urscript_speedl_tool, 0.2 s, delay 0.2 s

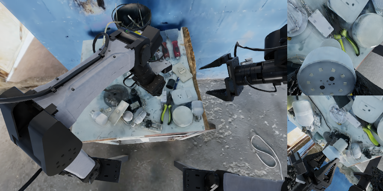R 193 399 215, -67 70 25, 30 56 -77, 86. L 19 472 215, 32 94 -9, 67 -29 -68, 53. Camera 613, -5 92 38, 100 5 0

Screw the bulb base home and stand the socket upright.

speedl(in_tool([0.017, -0.004, -0.026, -0.02, 0.21, -0.35]), a=5) # right
rq_move(7) # right
speedl(in_tool([0.017, -0.001, 0.086, 0.26, -0.20, -0.02]), a=5) # left
rq_move(127) # left
